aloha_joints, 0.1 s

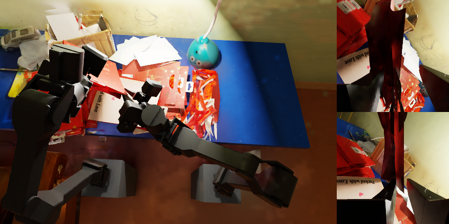R joints 62 77 45 21 18 -32, 246 121 248, 71 68 -18, 64 -52 57, 11. L joints -16 63 90 -75 -17 -69, 252 213 342, 70 11 -71, 64 -53 55, 46. Camera -42 -23 872, 35 1 -94, 5 -100 0
[-0.276, 1.100, 1.574, -1.308, -0.305, -1.211, 0.53, 1.090, 1.335, 0.780, 0.369, 0.320, -0.560, 0.13]

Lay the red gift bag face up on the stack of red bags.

[-0.250, 1.095, 1.514, -1.237, -0.289, -1.186, 0.29, 1.090, 1.335, 0.780, 0.369, 0.320, -0.560, 0.00]
